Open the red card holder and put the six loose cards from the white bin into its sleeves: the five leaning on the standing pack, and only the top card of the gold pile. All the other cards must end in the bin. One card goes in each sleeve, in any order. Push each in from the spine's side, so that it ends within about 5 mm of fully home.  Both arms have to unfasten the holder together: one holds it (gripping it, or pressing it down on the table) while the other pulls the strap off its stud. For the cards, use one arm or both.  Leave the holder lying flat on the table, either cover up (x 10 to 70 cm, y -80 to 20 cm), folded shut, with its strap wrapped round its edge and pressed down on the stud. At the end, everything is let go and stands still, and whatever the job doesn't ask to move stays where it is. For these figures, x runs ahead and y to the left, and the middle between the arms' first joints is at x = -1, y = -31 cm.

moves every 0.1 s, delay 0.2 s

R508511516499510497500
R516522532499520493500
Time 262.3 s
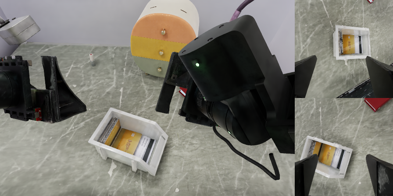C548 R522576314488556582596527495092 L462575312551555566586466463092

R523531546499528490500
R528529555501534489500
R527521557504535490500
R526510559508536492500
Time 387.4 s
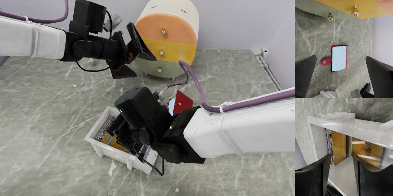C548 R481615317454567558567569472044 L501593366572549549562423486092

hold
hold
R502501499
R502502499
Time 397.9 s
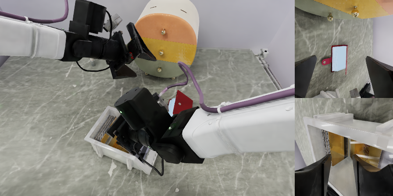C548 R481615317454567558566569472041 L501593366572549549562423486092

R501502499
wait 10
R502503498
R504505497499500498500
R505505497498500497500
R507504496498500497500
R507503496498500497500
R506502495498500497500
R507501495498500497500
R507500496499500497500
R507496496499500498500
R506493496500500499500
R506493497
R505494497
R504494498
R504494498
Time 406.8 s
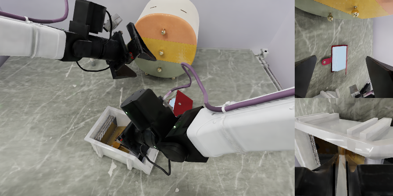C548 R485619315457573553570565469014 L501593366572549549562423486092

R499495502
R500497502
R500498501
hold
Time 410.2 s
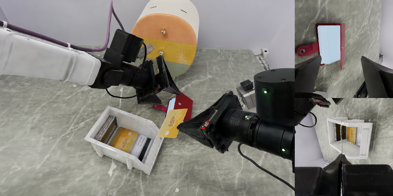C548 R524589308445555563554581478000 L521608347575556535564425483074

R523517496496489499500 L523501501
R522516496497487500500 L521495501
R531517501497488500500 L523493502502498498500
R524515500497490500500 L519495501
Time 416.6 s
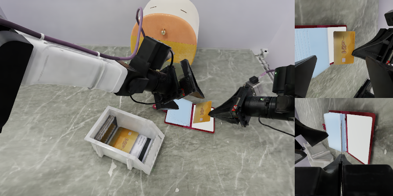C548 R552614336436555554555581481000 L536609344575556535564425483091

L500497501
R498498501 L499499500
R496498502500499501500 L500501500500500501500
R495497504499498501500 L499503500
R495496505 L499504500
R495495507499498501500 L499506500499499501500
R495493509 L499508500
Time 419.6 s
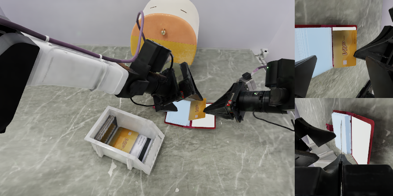C548 R548613338434556549555582481000 L536611344574557535565426484091

R499505500
R497504500
R495504500
R494504499
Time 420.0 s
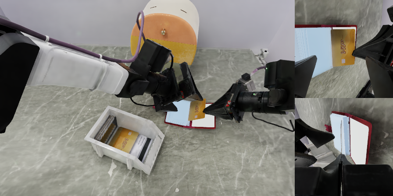C548 R549614339434556550555582481000 L536611344574557535565426484091

R491505499
R490506499
R489507498
R492507498
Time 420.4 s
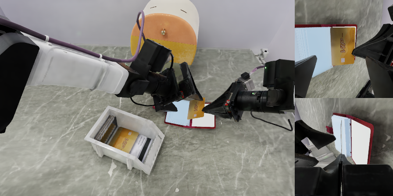C548 R547614340433555550554582482000 L535612344574558535565426484091

R496507497
R498507496
R499507495
R498507495
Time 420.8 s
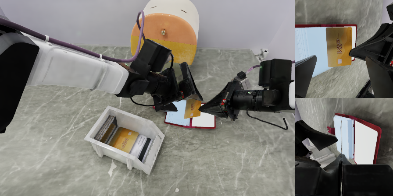C548 R546614341433555550554582483000 L535612344574558535565426484091

R498507495
R498507495
R499506495
R500506495
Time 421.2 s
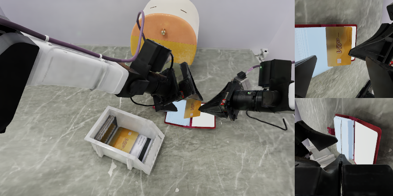C548 R545614341433554551554582484000 L535612344574558535565426484091

R500505495
R500505495
R500505495
R499504495
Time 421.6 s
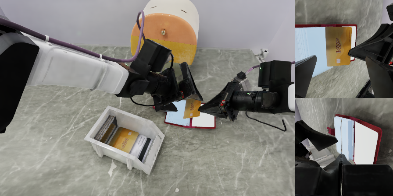C548 R545615341433554551554582484000 L535612344574558535565426484091

R500504495
R500504495
R500503496
R500503497
R500502498
R500502498
R500502498
R500502498
R500502498
R501502498
R501502498
R500502499
R500501499
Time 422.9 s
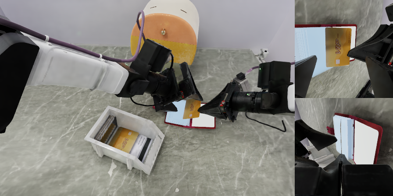C548 R545615340433554551554582483000 L535612344574558535565426484091

hold
hold
hold
hold
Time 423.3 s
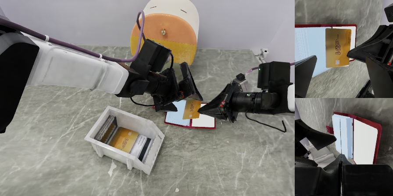C548 R545615340433555550554582482000 L535612344574558535565426484091

R501498500500499500500
R502496500499497500500
R503494499498496501500
R504491501498494501500
R508490503501495501500
R511491503502497501500
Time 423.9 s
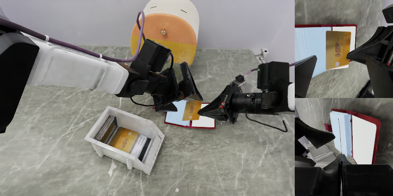C548 R545616338432557547555581480001 L535612344574558535565426484091

R509491503503498502500
R511491505504499502500
R512491507504499501500
R511491509505499501500
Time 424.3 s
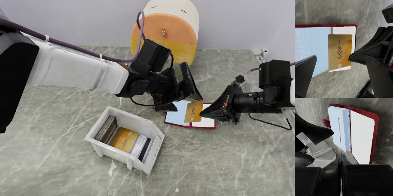C548 R546615336431558543555581479001 L535611344574558535565426484091

R510492511505500501500
R508493512506500501500
R508494513506501500500
R507494513506501500500
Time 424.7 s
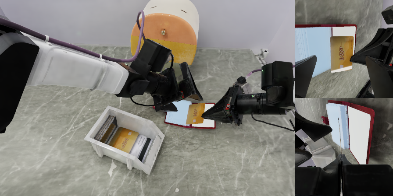C548 R547616335430558541554581479001 L536611344574558535565426484091

R507494514506501500500
R507494514506501500500
R507494514506501500500
R507494514506501500500
R507494514506501500500
R507494513506501500500
R506494512506501499500
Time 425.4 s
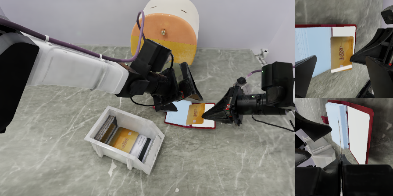C548 R547616335429557541554582479001 L536611344574558535565426484091

R505494511505501499500
R502493510506500499500
R500492509505499500500
R499493507505499500500
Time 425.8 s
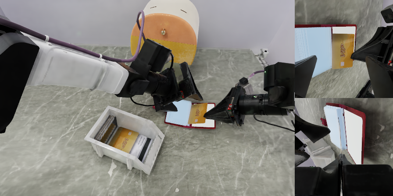C548 R549616336430558543554581478001 L536611344574558535565426484091

R498493505504499501500
R497494502503499501500
R497495501
R498495500
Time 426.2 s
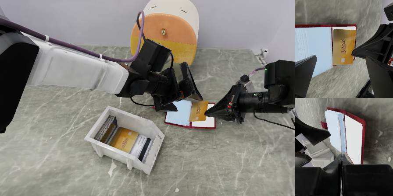C548 R550616338432558545555581480001 L536611344574558535565426484091

R498496499
R498496499
R498496499
R498496499
R498496499
R498496499
R499497499
R499498499
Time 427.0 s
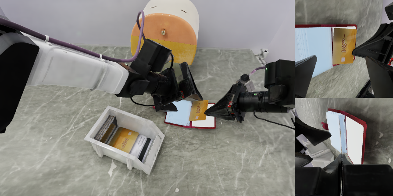C548 R550615338431557545555581481001 L536611344574558535565426484091

hold
hold
hold
hold
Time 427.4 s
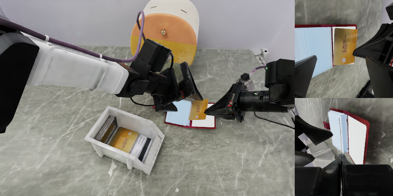C548 R549615338431556545555582482001 L536611344574558535565426484091

R500500499499498501500
R500499500498497501500
R499498500497496501500
R499499500497494500500
R499503498496494500500
R500507496495493500500
R500509495495495500500
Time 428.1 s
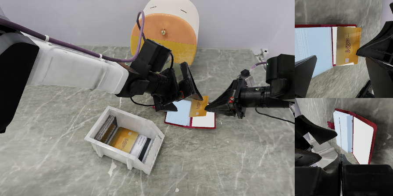C548 R549611340429555543554582484001 L536611344574558535565426484091

R500510494495496500500
R500509494496497500500
R500509496497498500500
R500508497498498500500
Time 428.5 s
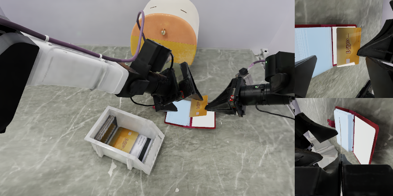C548 R549612339427556539555582483000 L536611344574558535565426484091

R500508498
R500504498
hold
hold
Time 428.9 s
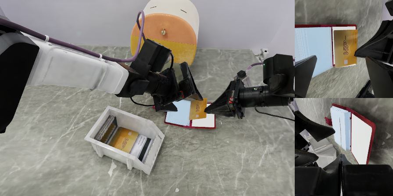C548 R549614338427557537555582483000 L536611344574558535565426484091

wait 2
R500501501
R500502501
R500504501502500500500
R500505501
R501506502503500499500
R501507500
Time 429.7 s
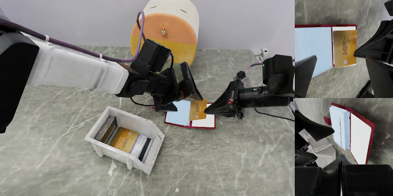C548 R549614338426557537555582484000 L536611344574558535565426484091

R500508499
R500510499502500499500
R500510498
R500509497
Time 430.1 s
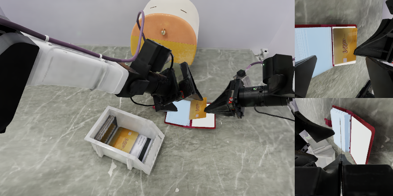C548 R549614340427556538555582486000 L536611344574558535565426484091

R500509495
R500508494
R500508494
R500508494
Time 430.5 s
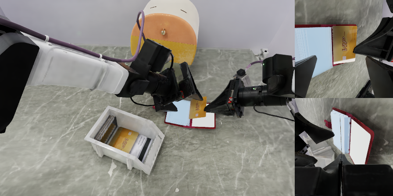C548 R549614340427556539556582487000 L536611344574558535565426484091

R499507495
R500505497
R500502500
hold
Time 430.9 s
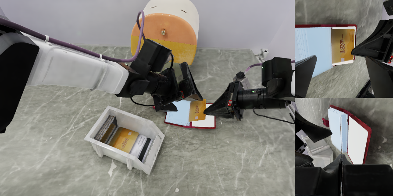C548 R549616339427556539555582487000 L536611344574558535565426484091

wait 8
R500502500
R499502500
R498502501
R497502501
R496503501
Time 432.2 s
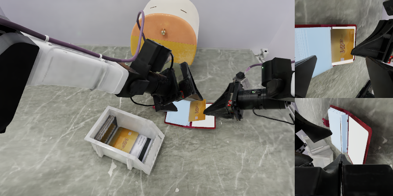C548 R549616339427555539555582487000 L536611344574558535565426484091

R495503501
R493503501
R492503501
R491504501
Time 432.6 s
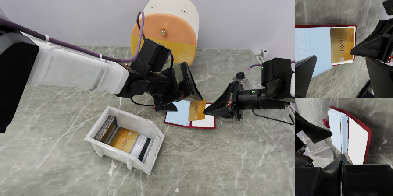C548 R548616339427555540555583487000 L536611344574557535565426484091

R491504501
R492504501
R494504501
R495504500
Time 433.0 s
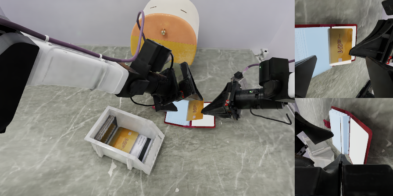C548 R547616340426555540555583487000 L536611344574557535565426484091

R496504500
R496504500
R497504500
R497503500
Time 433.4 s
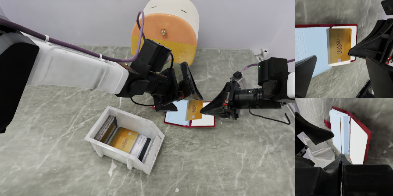C548 R546616340426555540554583487000 L536611344574557535565426484091

R498503499
R499503499
R500503499
R500503499
